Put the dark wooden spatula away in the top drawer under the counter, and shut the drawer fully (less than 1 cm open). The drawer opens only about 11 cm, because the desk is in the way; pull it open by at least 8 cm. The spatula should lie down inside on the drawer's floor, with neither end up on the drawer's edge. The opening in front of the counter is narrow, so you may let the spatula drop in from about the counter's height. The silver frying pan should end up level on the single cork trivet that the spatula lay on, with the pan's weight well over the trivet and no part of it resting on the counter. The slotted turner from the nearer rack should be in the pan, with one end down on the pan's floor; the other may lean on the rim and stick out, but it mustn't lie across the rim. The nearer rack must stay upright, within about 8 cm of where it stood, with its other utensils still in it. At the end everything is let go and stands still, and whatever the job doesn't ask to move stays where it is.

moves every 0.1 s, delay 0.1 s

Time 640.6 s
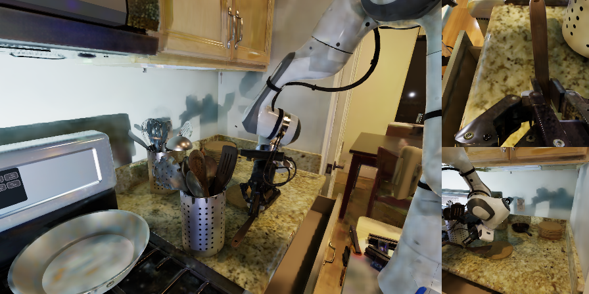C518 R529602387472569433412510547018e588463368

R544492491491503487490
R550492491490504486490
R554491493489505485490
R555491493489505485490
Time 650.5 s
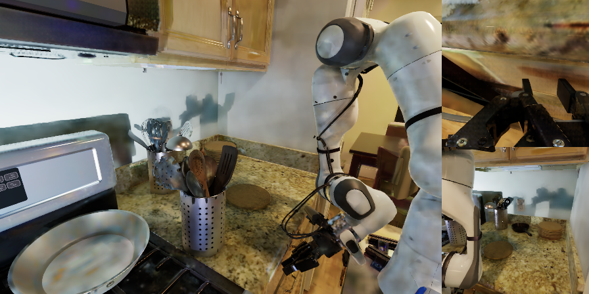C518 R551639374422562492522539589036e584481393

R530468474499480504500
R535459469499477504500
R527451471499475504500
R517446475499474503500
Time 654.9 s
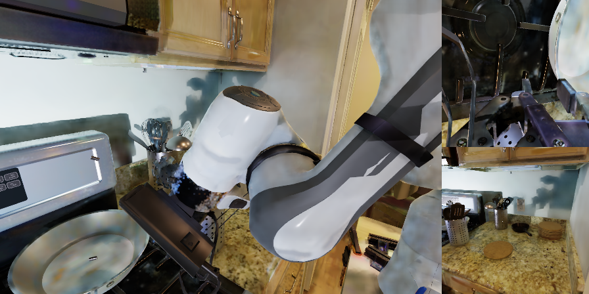C518 R472585337457587524422451539036e589464306

R479499494502495506500
R480498494502495506500
R481498494502495506500
R481498494503495506500
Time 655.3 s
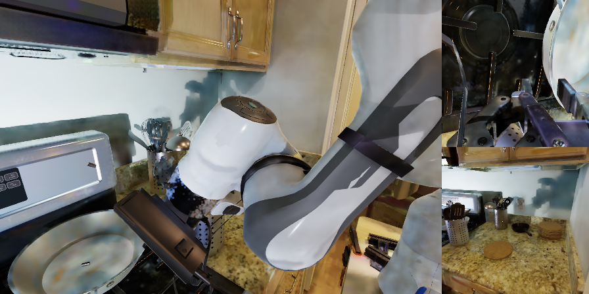C518 R468587337453585523423448538036e585465307

R482498495503495506500
R484497495503495505500
R487496495503496504500
R489495495503496504500
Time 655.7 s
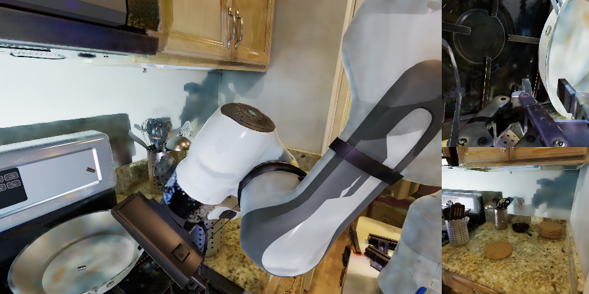C518 R465588336451584523424446536036e582466307

R490494495502497504500
R490494495502497503500
R491495495502497503500
R492496496502497502500
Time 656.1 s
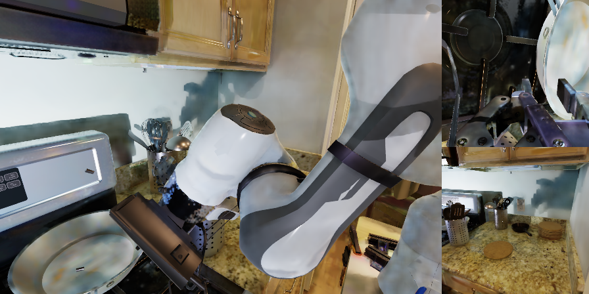C518 R464587336449583523425444535036e582466306

R495497497
R497499499
hold
hold
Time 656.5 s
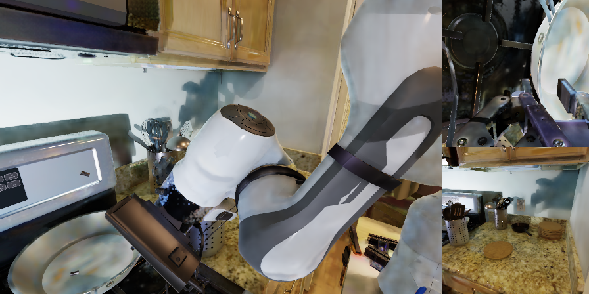C518 R463586335448582523425443532036e582467306

hold
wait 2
R493512503
R487522505
R483528508
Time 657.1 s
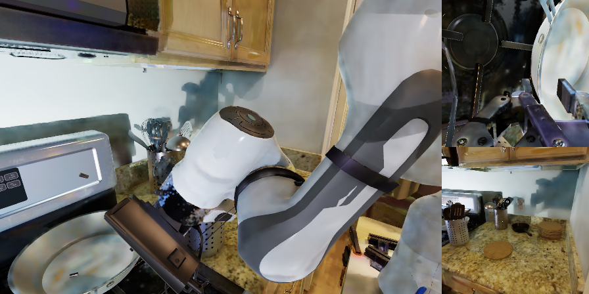C518 R462588335448582523425443532036e580468306

R485521509
R486519507
R487516504
R487514502
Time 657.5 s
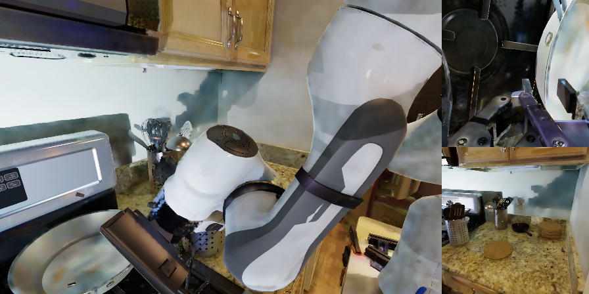C518 R459595338448582523424443532036e572471307

R488513502
R489510502
R490508501
R491507501
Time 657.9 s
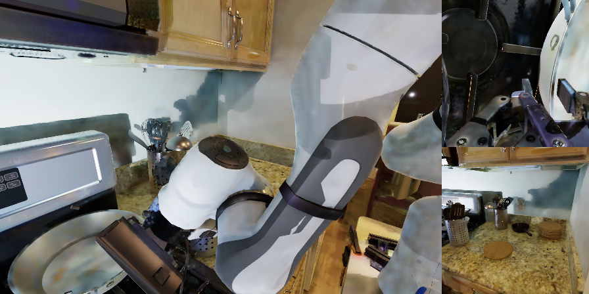C518 R456599339448582523424443532036e568474308

R491507501
R492507501
R493504500
R495502499
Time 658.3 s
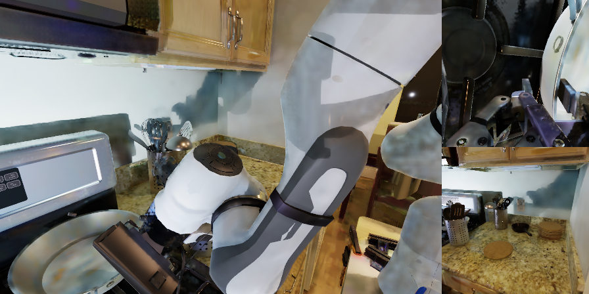C518 R454602340448582523424443532036e565476308

R496499498
R497498498
R497498498
R497498498
R498498499
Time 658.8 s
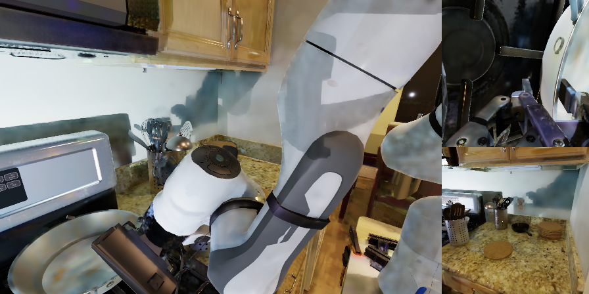C518 R454602340448582523424443531036e564476308

hold
hold
hold
hold
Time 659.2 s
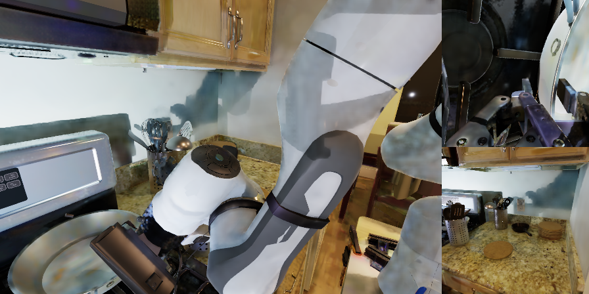C518 R453602340448582523425443532036e564476308

R500500500500500501464
R500500500500500501464
R501500500500500500466
R502501500500500500476
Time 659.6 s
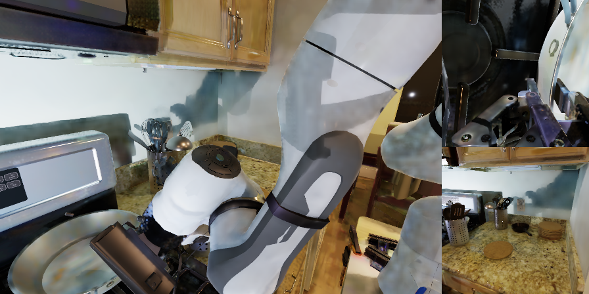C518 R453601339447582523425442532019e564477308

R502501500500500500485
R502502500500500499491
R502502500500500499491
R502502500500500499491
R502502500
R502502500
R502502500
R502502500
R506494487
R509487475499500497491
R510469467499499497491
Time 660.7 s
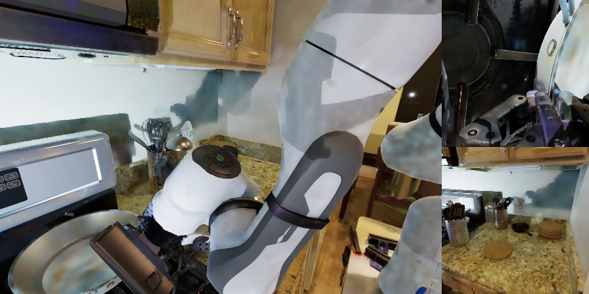C518 R453601339447582523425442532008e565476307

R509451463498498497491
R505428469498496499492
R502410477496496501491
R500424488495497502491
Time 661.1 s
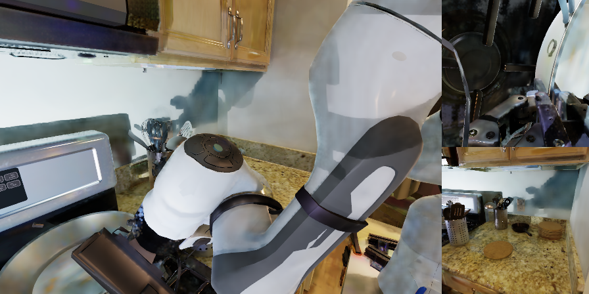C518 R455593330450583525422445529008e574473302

R502423492494496502491
R504424495495494500491
R505416496496492500491
R505410494496491500491e551471535
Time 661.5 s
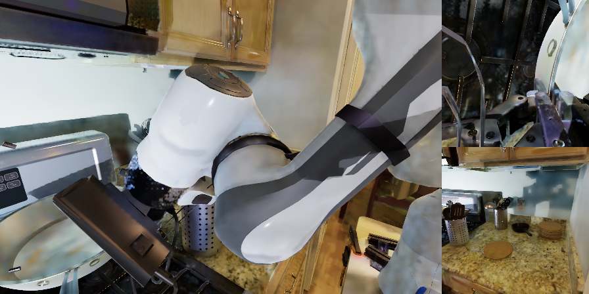C518 R455572328449583524422444528008e587465306

R506411494495490500491e550476531
R507413497495490500491
R506412499496491500491
R505409500497491501491
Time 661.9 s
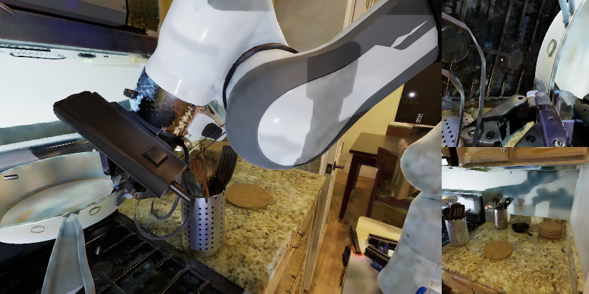C518 R458549329448584518420445524008e601459312

R502429498499493502491
R501448497500495503491
R501468495500496503491
R502479495500497502491
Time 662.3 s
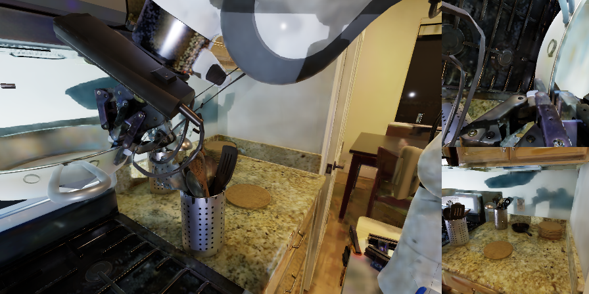C518 R459534330448584514419446521008e607457314

R501482496500498502491
R500481498
R499482499
R499485499
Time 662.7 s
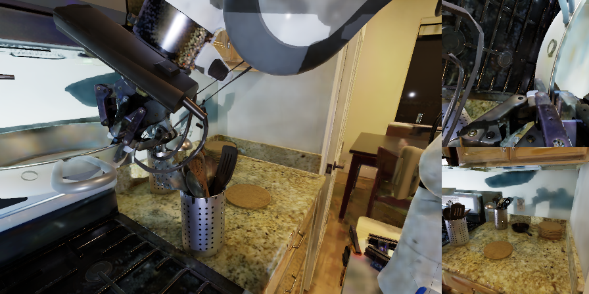C518 R459532329447584513419446521008e609457314

R499491499
R500497499
hold
R500503501
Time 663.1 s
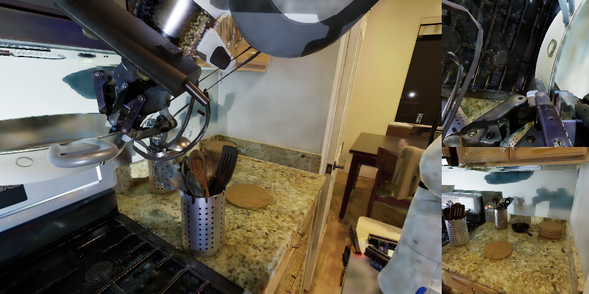C518 R459528329446583514419444520008e610458312

R499503501
R499503501
R499503501
R499503501
R508503512499498500491
R517502524499496500491
R525501534500495500491
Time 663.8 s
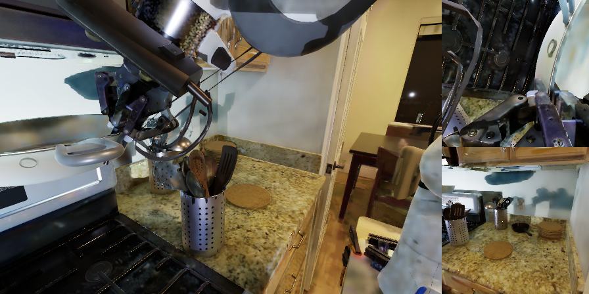C518 R460529330446584513419445519008e611458313

R523500529501496501491
R527500529502496501491
R530499528502496502491
R534499531502495502491
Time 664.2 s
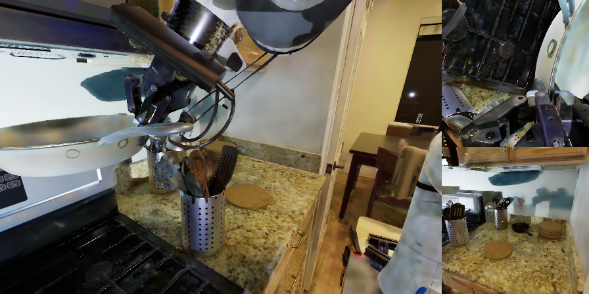C518 R466530340447584509417446516008e615457315

R529498525502497502491
R530498527502496502491
R531499527502496501491
R534500530501495501491
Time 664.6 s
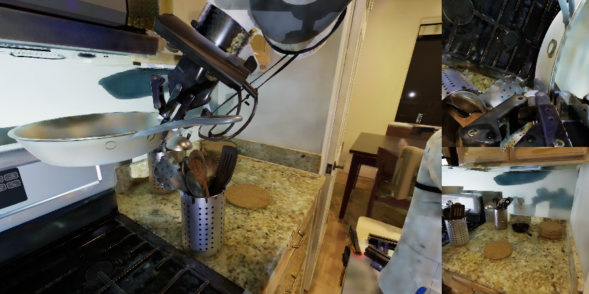C518 R473529350446584507417445512008e621457316

R530500524501496500491
R531500524501496500491
R532500524500495500491
R535500526500494500491
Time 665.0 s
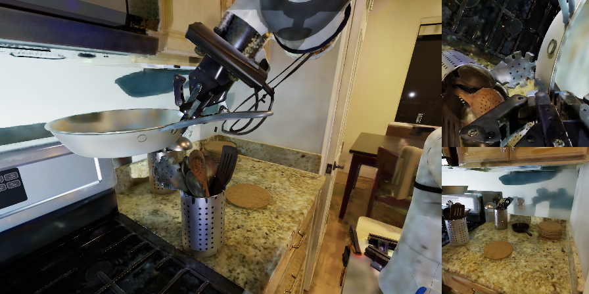C518 R481529360445583506417445509008e626457317

R530501520500495500491
R531501521500495500491
R531501521500495500491
R534501524499494500491
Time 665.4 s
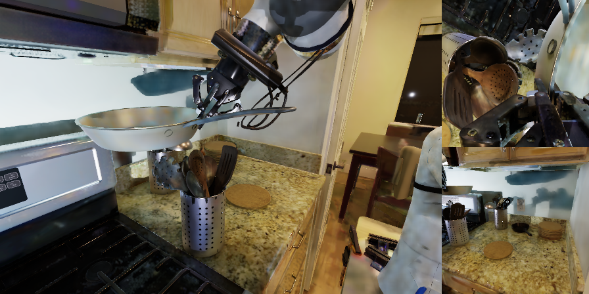C518 R488529370445583504417445505008e630458318

R528500518499495500491
R529500519499495500491
R529500519499494500491
R532501522499494500491
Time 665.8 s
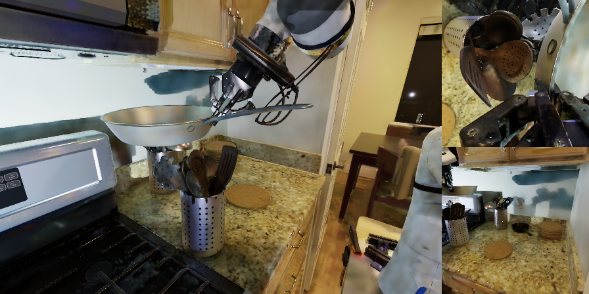C518 R496529380445583502417445501008e633458319

R527501517499495500491
R528501518499495500491
R529501520499494499491
R532501524499494499491
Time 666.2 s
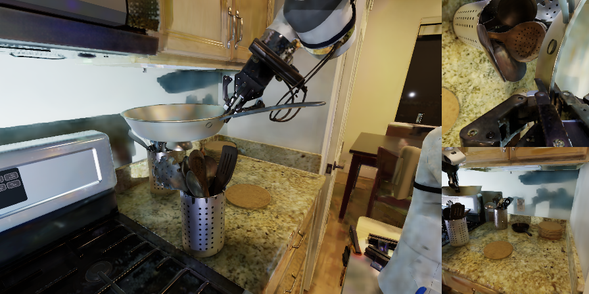C518 R504529389444583499417444498008e636459321

R528501520499495499491
R528500522500495498491
R529500523500494498491
R531499526500493498491
